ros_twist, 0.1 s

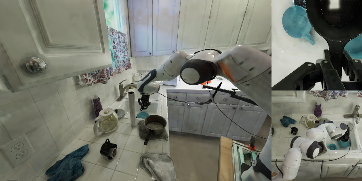R 745 -177 20, 23 11 -97, -91 -32 -26, 22. Camera 233 477 530, 62 -69 -36, -76 -65 -6

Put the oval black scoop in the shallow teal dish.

twist: {linear: {x: 0.042, y: -0.027, z: -0.108}, angular: {x: -0.02, y: -0.02, z: -0.03}}
gripper: {position: 0.000}
